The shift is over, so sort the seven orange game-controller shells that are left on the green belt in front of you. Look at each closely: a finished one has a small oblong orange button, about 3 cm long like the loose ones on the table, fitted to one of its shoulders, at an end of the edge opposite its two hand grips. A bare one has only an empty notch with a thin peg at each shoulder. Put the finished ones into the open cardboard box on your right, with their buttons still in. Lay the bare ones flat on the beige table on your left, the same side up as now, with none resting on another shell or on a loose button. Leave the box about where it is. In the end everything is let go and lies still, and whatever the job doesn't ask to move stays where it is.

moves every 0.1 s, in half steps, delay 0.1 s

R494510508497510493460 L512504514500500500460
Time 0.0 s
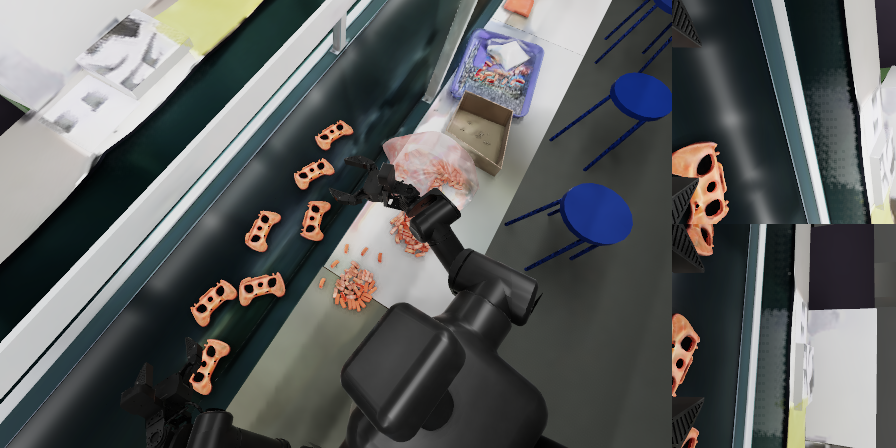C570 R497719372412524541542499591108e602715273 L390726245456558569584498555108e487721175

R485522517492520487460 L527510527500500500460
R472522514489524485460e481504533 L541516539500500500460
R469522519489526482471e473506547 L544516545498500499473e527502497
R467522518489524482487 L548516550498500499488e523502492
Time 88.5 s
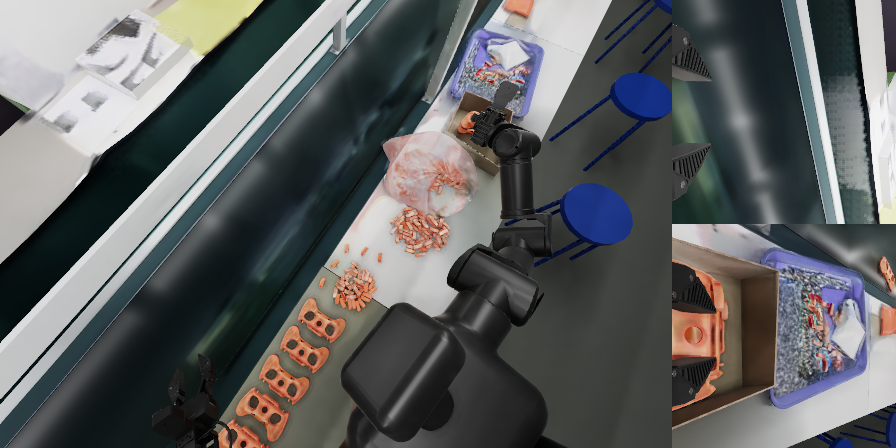C570 R634728430534568565588500453042e619693308 L404730234454558567582500557059e480682119

R516534529
R512538521
R508534513
R505526506
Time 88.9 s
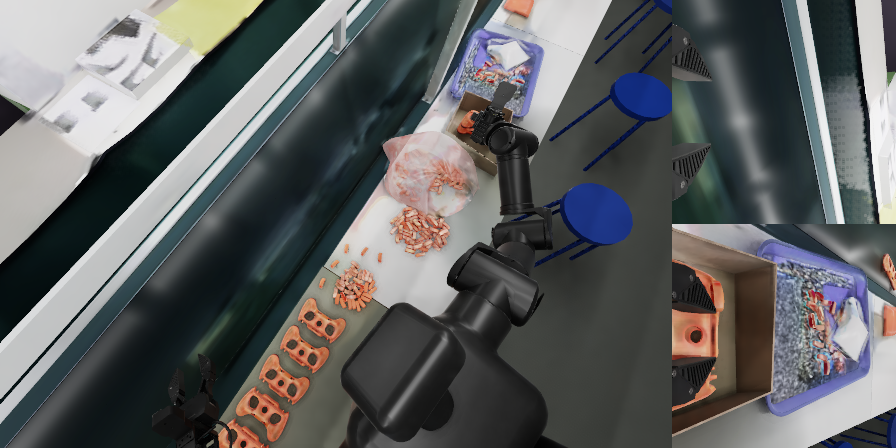C570 R637735435534568565588500453042e618692311 L404730234454558567582500557059e480682119

R500524503
R500526500
R500522500
R501518498
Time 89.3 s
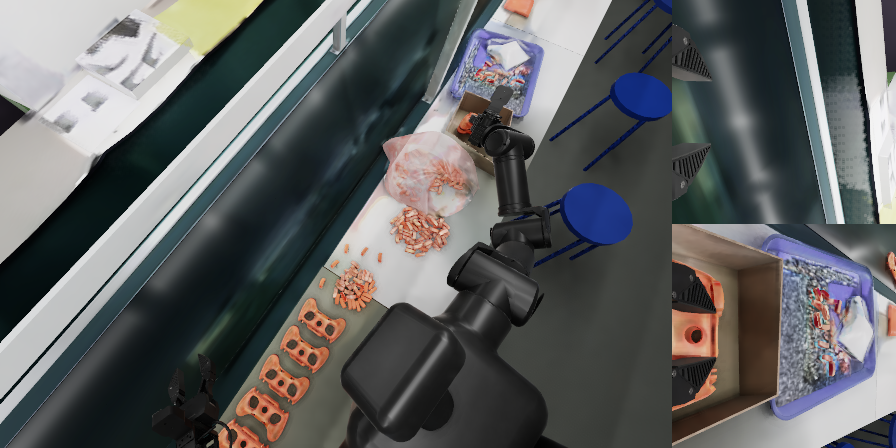C570 R637739436535568565588500453042e618692312 L404730234454558567582500557059e480682119

R500516500
R498518499
R498514499
R500512497
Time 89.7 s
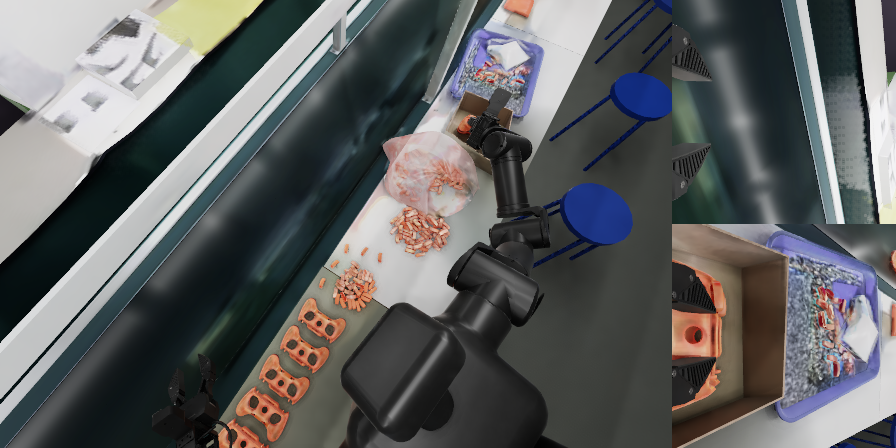C570 R637742436535568565588500453042e617692312 L404730234454558567582500557059e480682119

R501510498
R501508498500500500518
R500504500500500500518
R498502499500500500514
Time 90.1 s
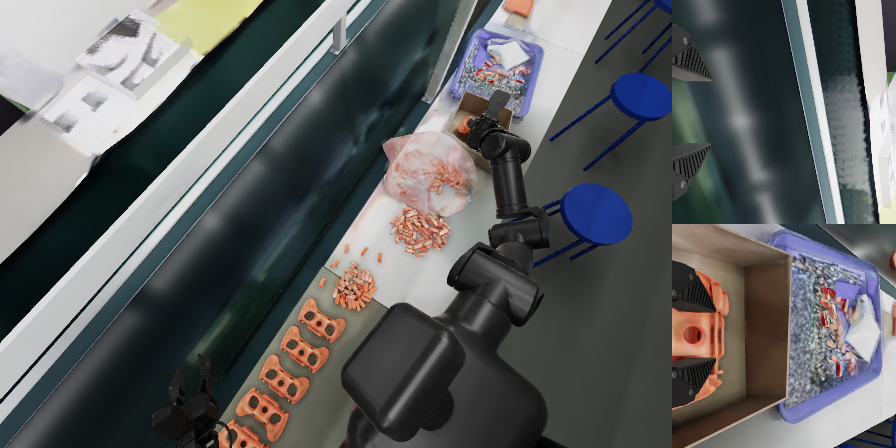C570 R637743436535568565588500453053e617693311 L404730234454558567582500557059e480682119

R498502499500500500506
hold
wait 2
R500480500
R500460500
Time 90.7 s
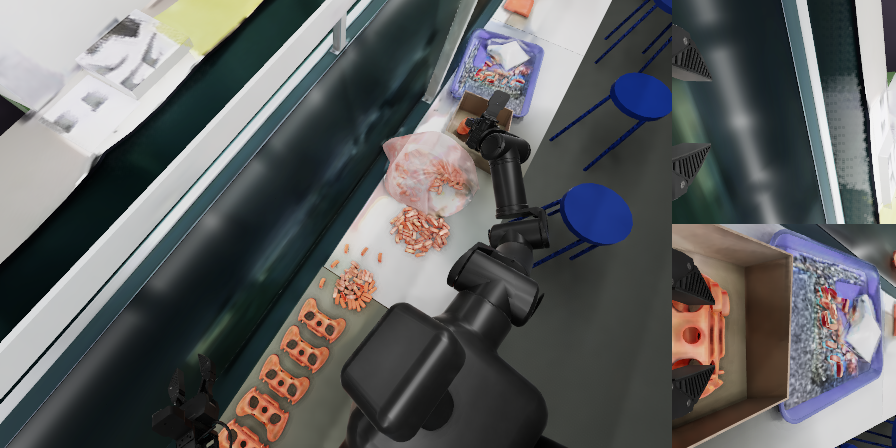C570 R637743436534568565588500453059e617692311 L404730234454558567582500557059e480682119

R503438500
R502430497
R498430489
R491434481
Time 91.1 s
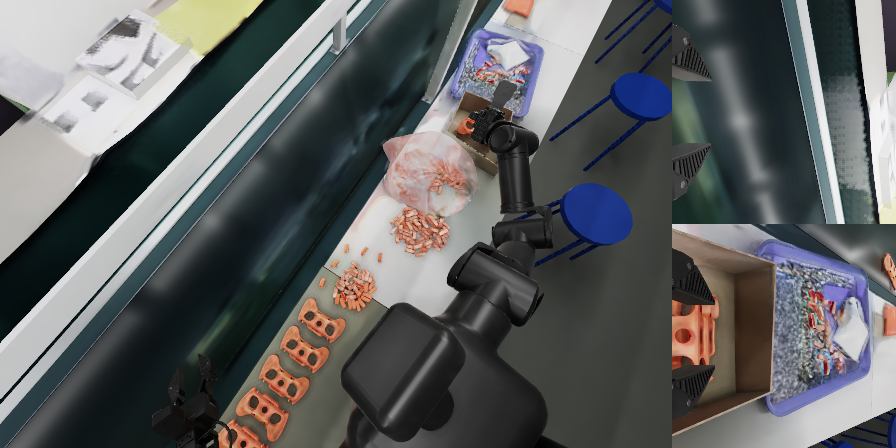C570 R636730434535568565588500453059e619691311 L404730234454558567582500557059e480682119

R486442472
R483450465
R485464467
R487476471
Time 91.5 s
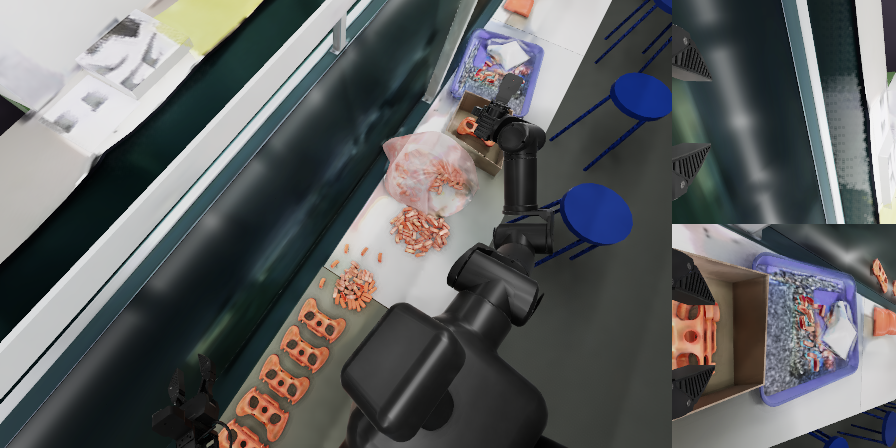C570 R633720429535568565588500453059e619692310 L404730234454558567582500557059e480682119

R495488484
R501496496
hold
hold
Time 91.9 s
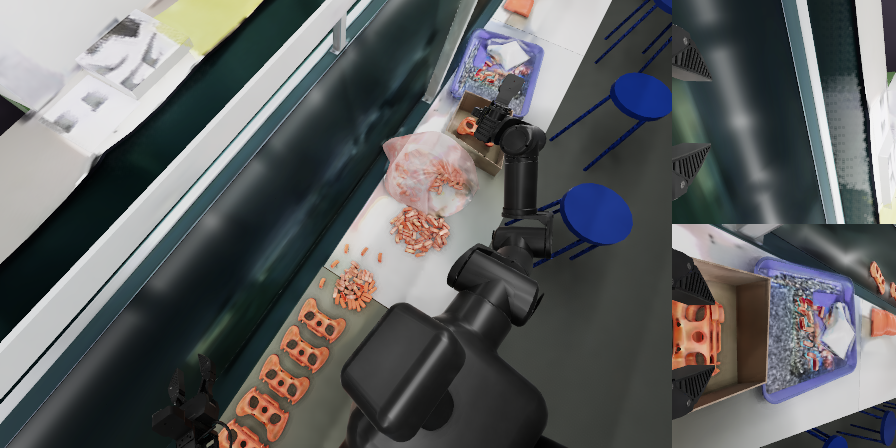C570 R631718426534568565588500453059e619693308 L404730234454558567582500557059e480682119

hold
hold
hold
hold
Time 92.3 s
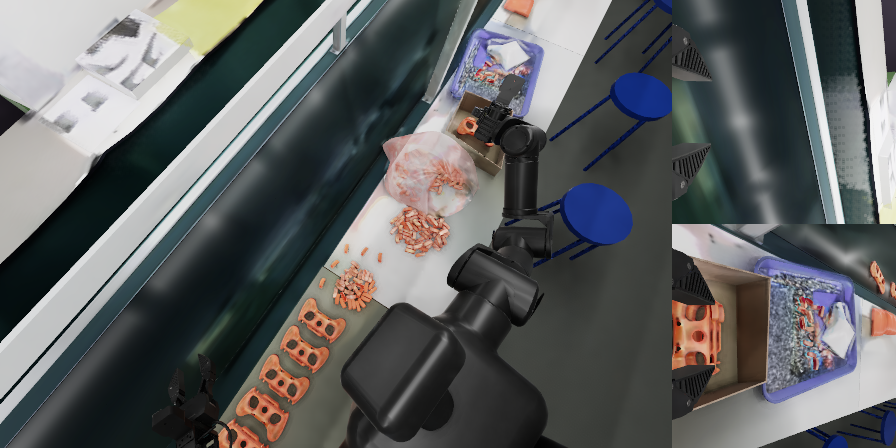C570 R632718426534568565588500453059e619693308 L404730234454558567582500557059e480682119

hold
hold
hold
hold
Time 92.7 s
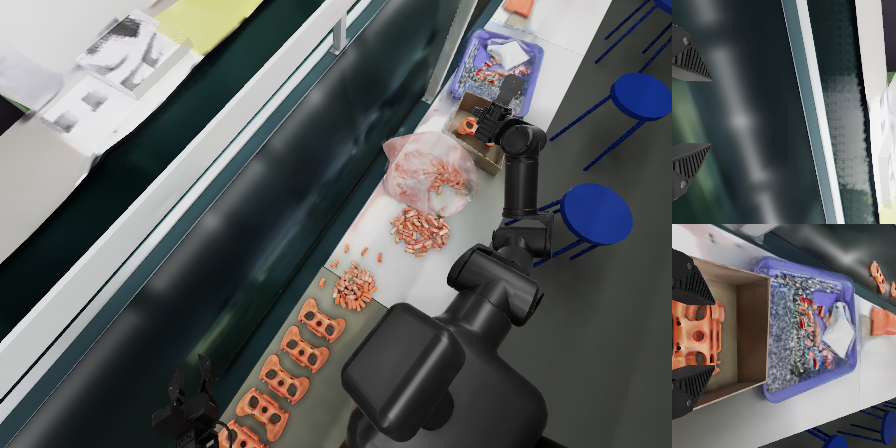C570 R632718426534568565588500453059e619693308 L404730234454558567582500557059e480682119

hold
hold
hold
hold
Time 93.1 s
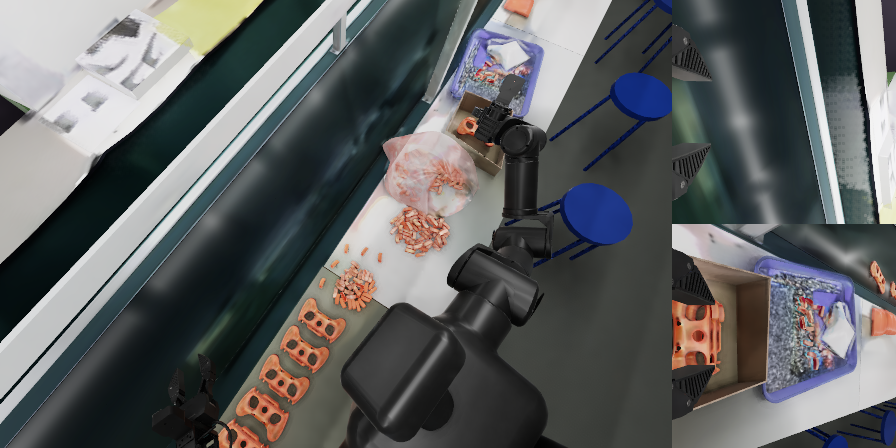C570 R632718426535568565588500453059e619693308 L404730234454558567582500557059e480682119

done
